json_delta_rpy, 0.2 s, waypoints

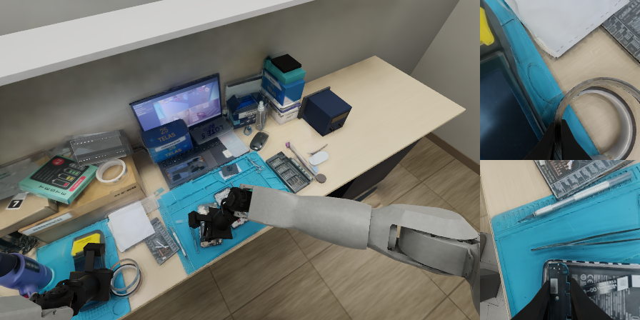R 415 168 39, -23 54 -81, 97 22 -12, 17. L 297 445 67, 48 3 -88, -4 -100 -5, 6. Base. Camera 159 61 816, 59 0 -81, 0 -100 0

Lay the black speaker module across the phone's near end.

{"right": {"position": {"x": -1.7, "y": 0.0, "z": -1.2}, "rotation": {"roll": -0.5, "pitch": 0.5, "yaw": -0.6}, "grip": 0.03}, "left": {"position": {"x": -0.1, "y": -0.8, "z": -0.4}, "rotation": {"roll": 0.1, "pitch": 0.0, "yaw": 0.0}, "grip": 0.00}}
